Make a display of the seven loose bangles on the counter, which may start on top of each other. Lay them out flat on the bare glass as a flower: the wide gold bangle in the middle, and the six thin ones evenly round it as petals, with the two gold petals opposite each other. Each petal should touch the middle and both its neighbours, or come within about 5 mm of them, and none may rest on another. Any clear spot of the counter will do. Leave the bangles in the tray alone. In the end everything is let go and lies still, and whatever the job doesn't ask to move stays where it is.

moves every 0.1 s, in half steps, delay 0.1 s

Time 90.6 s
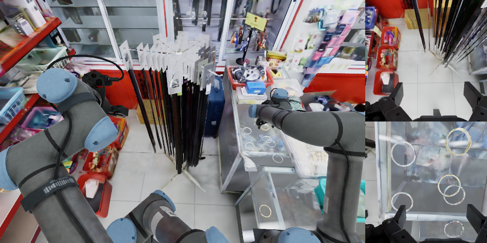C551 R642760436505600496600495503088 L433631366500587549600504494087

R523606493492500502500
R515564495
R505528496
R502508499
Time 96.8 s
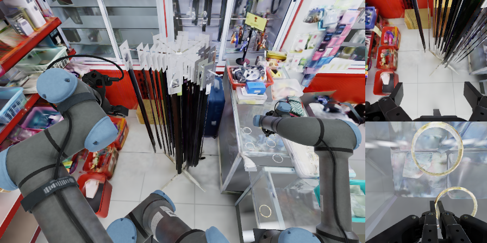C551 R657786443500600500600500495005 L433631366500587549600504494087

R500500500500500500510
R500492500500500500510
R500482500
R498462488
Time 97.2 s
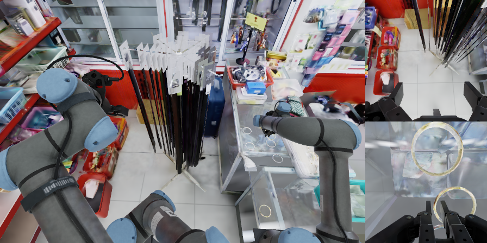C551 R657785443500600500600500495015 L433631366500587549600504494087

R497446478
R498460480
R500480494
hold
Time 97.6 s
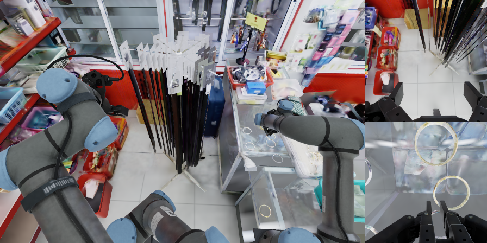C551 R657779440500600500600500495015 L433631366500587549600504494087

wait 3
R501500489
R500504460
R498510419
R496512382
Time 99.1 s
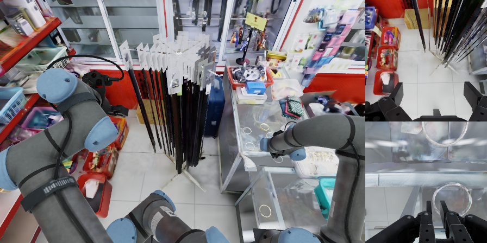C551 R654781396500600500600500495015 L433631366500587549600504494087

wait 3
R498510501
R498518501
R498518501
R498518501
R498518501
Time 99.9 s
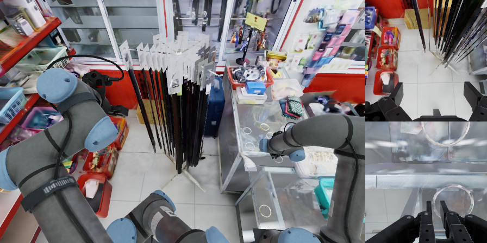C551 R654784396500600500600500495015 L433631366500587549600504494087

R498518499
R498510499
R498506499
R498504499
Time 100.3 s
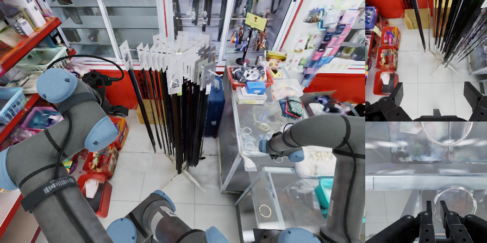C551 R654786396500600500600500495015 L433631366500587549600504494087

hold
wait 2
R498502501500500500485
R500502500500500500485
R500500500500500500486
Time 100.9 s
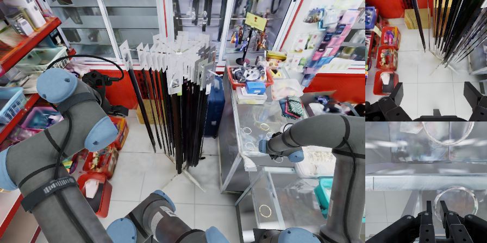C551 R654786396500600500600500495006 L433631366500587549600504494087

R500500500500500500495
R500500500500500500495
R500500500500500500495
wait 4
R500492500
R500482500
R494464508
R489452518
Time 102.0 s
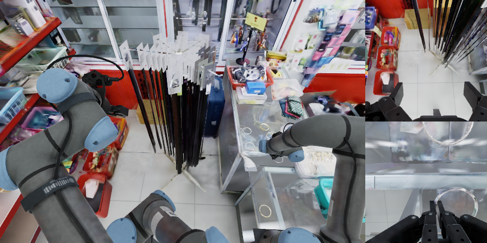C551 R654784396500600500600500495006 L433631366500587549600504494087

R488464516
R495482510
R501496502
R501496502
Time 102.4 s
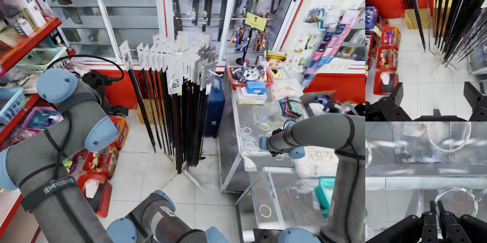C551 R652780398500600500600500495006 L433631366500587549600504494087

R501496502
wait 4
R481504535
R436512605
R388520668
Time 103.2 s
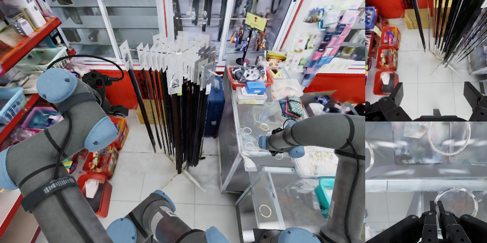C551 R649779405500600500600500495006 L433631366500587549600504494087

R388520649
R436512578
R480506518
R499504498
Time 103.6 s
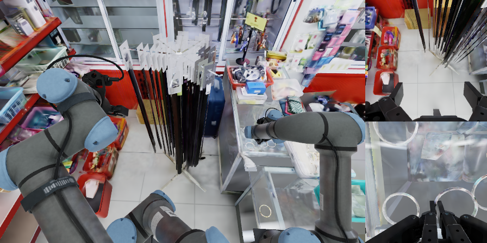C551 R635782424500600500600500495005 L433631366500587549600504494087

hold
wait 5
R500506500
R500514500
R500520500
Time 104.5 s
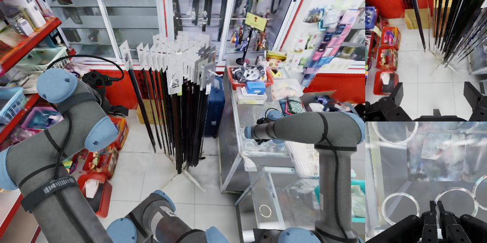C551 R635783424500600500600500495005 L433631366500587549600504494087

R501522502
R501516502
R501508502
hold
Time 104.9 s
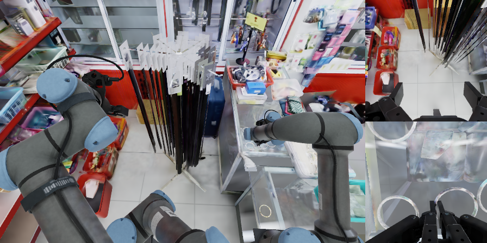C551 R635786423500600500600500495005 L433631366500587549600504494087

hold
R501500502500500500514
R500500500500500500510
R500500500500500500510
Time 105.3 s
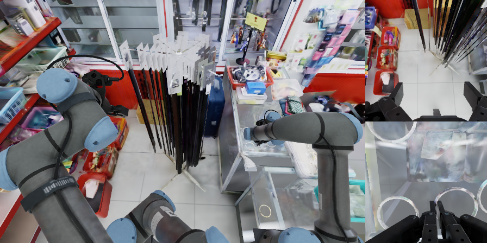C551 R635786424500600500600500495015 L433631366500587549600504494087

hold
hold
hold
hold
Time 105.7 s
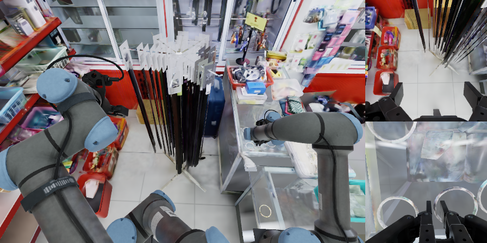C551 R635786424500600500600500495015 L433631366500587549600504494087

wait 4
R500490500
R500482500
R498462488
R497448476
R495438462
R494438458
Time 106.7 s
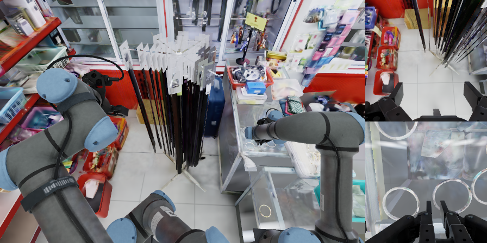C551 R635778420500600500600500495015 L433631366500587549600504494087

R493440450
R493440448
R494462466
R496482487
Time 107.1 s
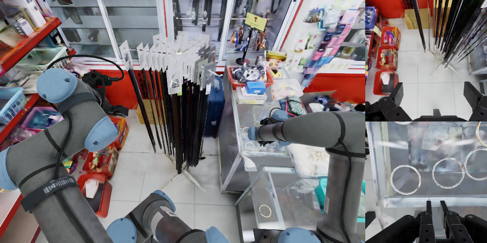C551 R634768411500600500600500495015 L433631366500587549600504494087

hold
hold
R498504492500498500500
R493516469499494502500
R488530433497488503500
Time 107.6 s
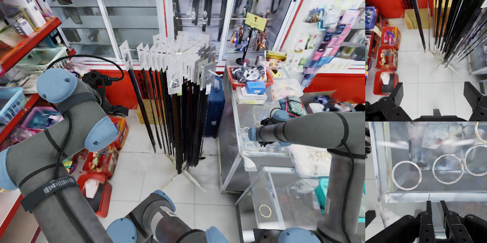C551 R633769409500600500600500496015 L433631366500587549600504494087

R481542395495482504500
R477548361493476504500
R475548334493472506500
R474542311492468507500
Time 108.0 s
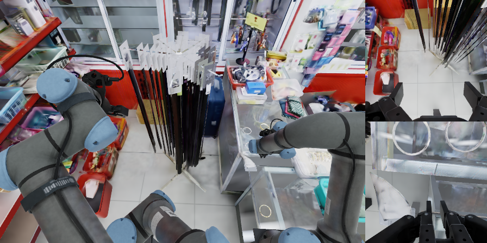C551 R630777386498600495600503509015 L433631366500587549600504494087

R475530299492468507500
R474518295492468507500
R477504298492468509500
R480492310494470508500
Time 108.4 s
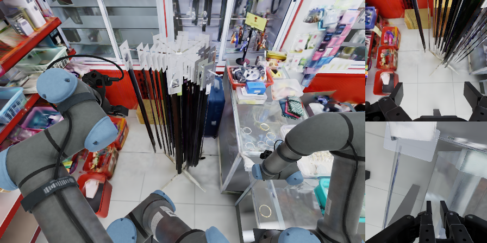C551 R625781348495599489595508529015 L433631366500587549600504494087

R485482327494474508500
R488478355495478506500
R490478390495482506500
R492484433499488502500
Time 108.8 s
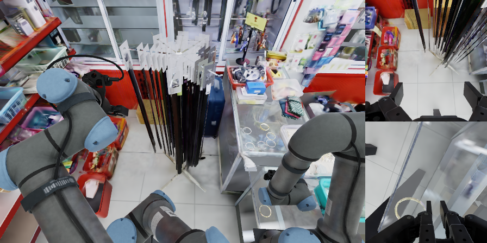C551 R623778320493599485590513543015 L433631366500587549600504494087

R498492471
R498498494
hold
hold
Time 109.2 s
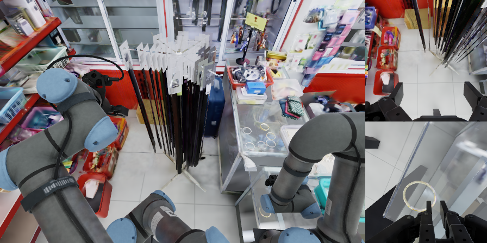C551 R623777317493599485588513545015 L433631366500587549600504494087

hold
R500504500
R500506500
R499516498506500498500
R499524496511500495500
R498532494513500494500
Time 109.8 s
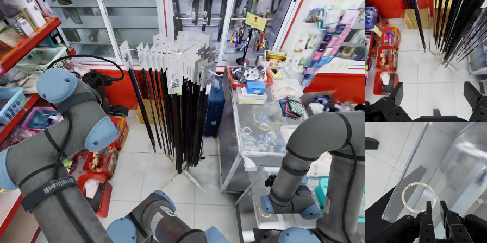C551 R623779317494599488589511545015 L433631366500587549600504494087

R498530494513500494500
R499528496511500495500
R501526496509500495500
R500518500
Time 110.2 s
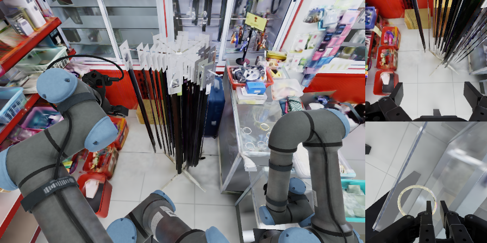C551 R622785316498600495589504546015 L433631366500587549600504494087

R501508498
R500502500
hold
hold
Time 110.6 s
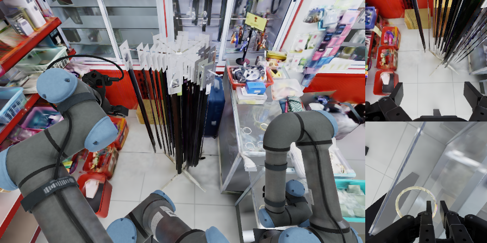C551 R622786316498600496589504546015 L433631366500587549600504494087

hold
R501500502500500500485
R500500500500500500485
R500500500500500500486
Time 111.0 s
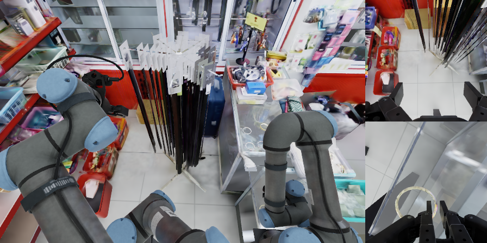C551 R623786316498600496589504546005 L433631366500587549600504494087

R500500500500500500495
R500500500498500501495
R500500500498500501495
hold
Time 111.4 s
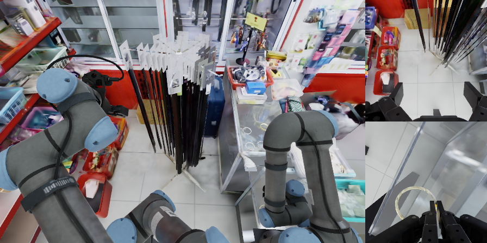C551 R623786316498600495589504546005 L433631366500587549600504494087

hold
hold
hold
R499490498
R500482500
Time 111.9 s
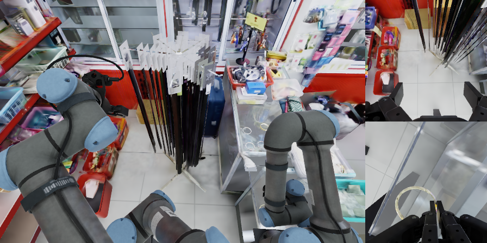C551 R623786316498600495589504545005 L433631366500587549600504494087

R502458512
R503442524
R504426541
R506428546
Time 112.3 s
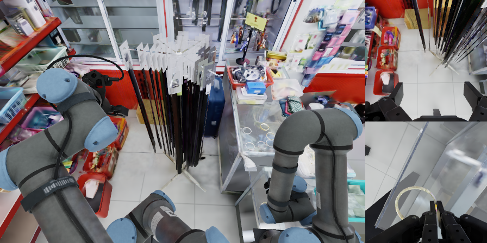C551 R623776319498600495589505545005 L433631366500587549600504494087

R507428556
R507428558
R508426562
R508428562
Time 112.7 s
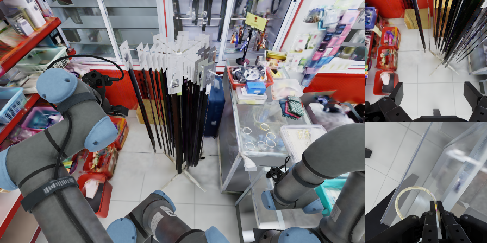C551 R624763329497600495589505545005 L433631366500587549600504494087

R506454542
R503480518
hold
hold
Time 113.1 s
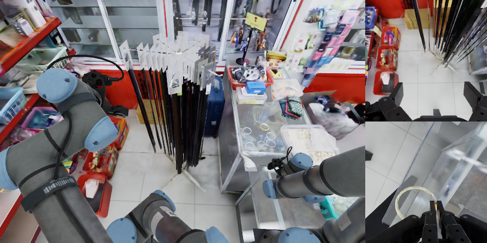C551 R625758334497600495589505546005 L433631366500587549600504494087

hold
R500500508
R501502531
R503506566
R505510599
R507514627
R508518650
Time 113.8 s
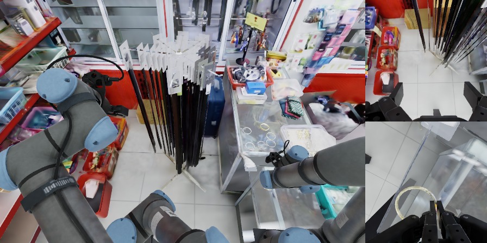C551 R625759347497600495589504546005 L433631366500587549600504494087

R511524668
R515528679501500498496
R520534684
R523540685
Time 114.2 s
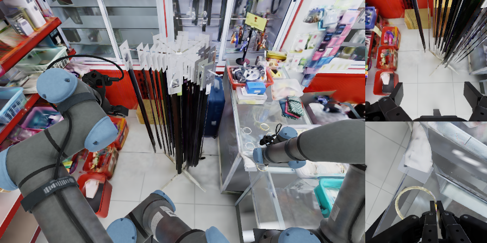C551 R628763383498600496589503546005 L433631366500587549600504494087

R525544680
R526546670
R527546657
R528548640
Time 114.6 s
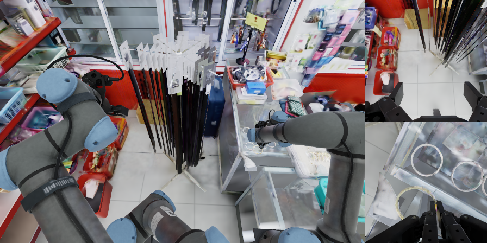C551 R632770411498600496589503546005 L433631366500587549600504494087

R527546624
R525540603
R520534582
R517526557
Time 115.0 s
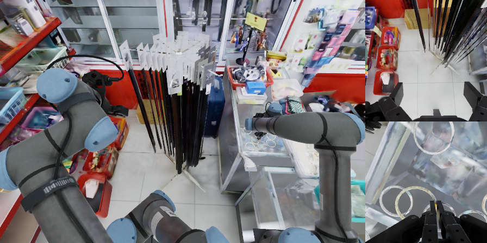C551 R636779435498600496589503546005 L433631366500587549600504494087

R512518532
R506508513
R501504502
hold
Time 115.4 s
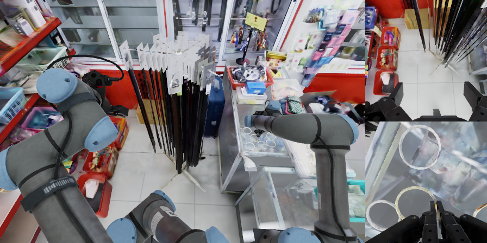C551 R638781439498600496589503546005 L433631366500587549600504494087

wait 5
R500510500
R500518500499500498496
R501524502
R501522502
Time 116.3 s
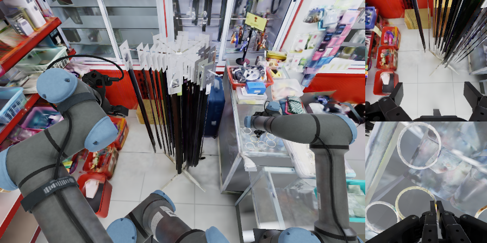C551 R638784439499600495589503545005 L433631366500587549600504494087

R501516502
R500508500
R500502500
hold
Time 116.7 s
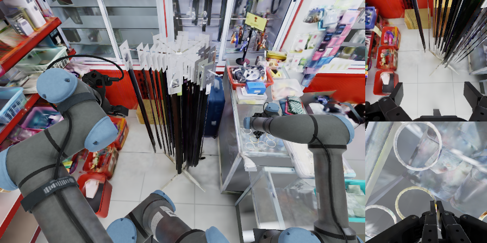C551 R638786439499600496589503545005 L433631366500587549600504494087

R500502500
R500502500498500501514
R500502500498500501511
R500492500498500501511
R500482500
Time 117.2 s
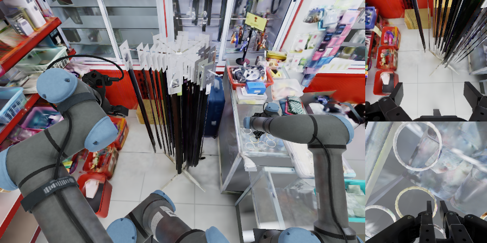C551 R638786439499600495589503545016 L433631366500587549600504494087

R490460507
R482446516
R483458513
R490480509
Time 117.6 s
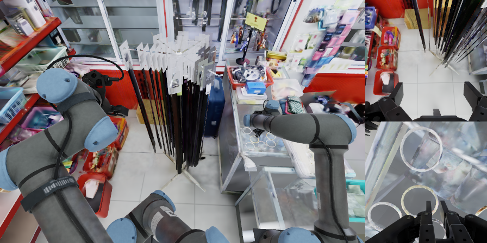C551 R636779440499600494589503545015 L433631366500587549600504494087

R499496502
R499496502
R499496502
R499496502
R499496502
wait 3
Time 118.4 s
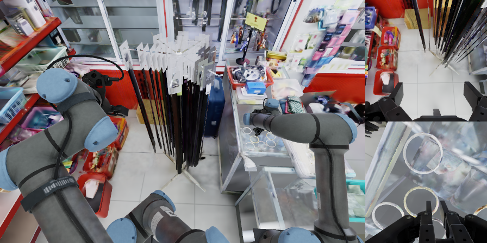C551 R636778441499600495589503545015 L433631366500587549600504494087

hold
R498502507502506499500
R491504526504520499500
R483510549505538496500
R477516563503552497500
R476520566503556497500
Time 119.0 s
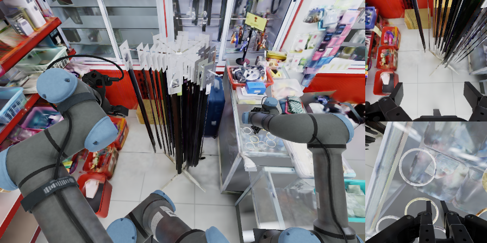C551 R633779448500600498596501527015 L433631366500587549600504494087

R478518557504550499500
R484516538504534499500
R494510514502516499500
R501506502
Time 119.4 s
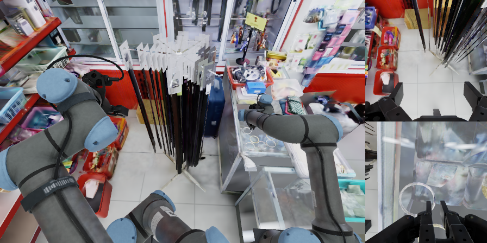C551 R630781457500600500600500503015 L433631366500587549600504494087

R501506498
R501504498
R501504498
R501504498
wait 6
R500510500
R500520500
